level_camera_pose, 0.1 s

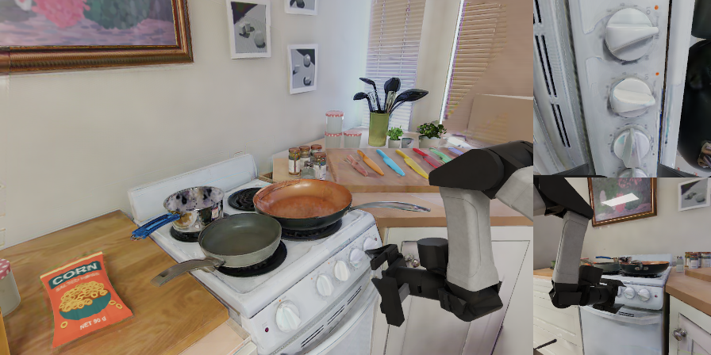R 235 490 649, -68 29 68, -18 -96 23, 74. Camera 438, -2 34 94, 100 7 0
R559622412432529568482404523074

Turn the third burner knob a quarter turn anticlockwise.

R556618408433532567491407536074
